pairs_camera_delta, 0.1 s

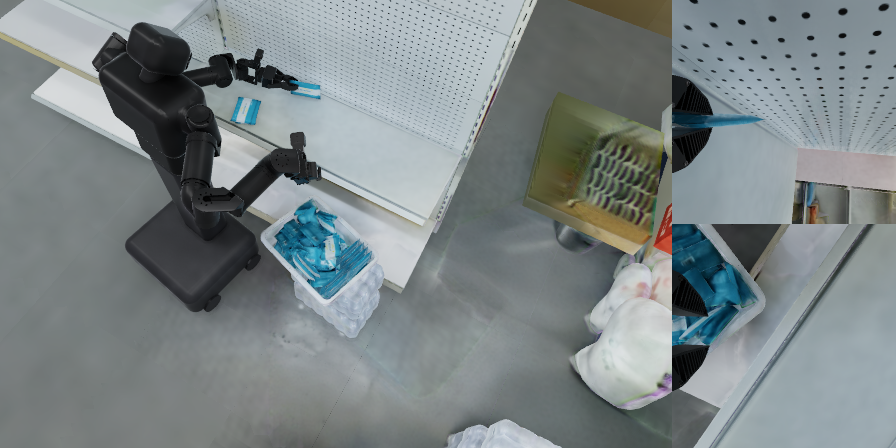R -85 -170 1869, 16 9 98, 98 -14 -15, 24. L -172 -592 2169, 96 28 6, -22 86 -46, 9. Camera 1715, 2 -46 -89

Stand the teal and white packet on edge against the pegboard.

R: position x=+17 y=+64 z=+5 rotation rx=+0.9 ry=+5.0 rz=+11.5 grip=+1 | L: position x=+1 y=+2 z=+5 rotation rx=+0.6 ry=-0.1 rz=+0.2 grip=-9
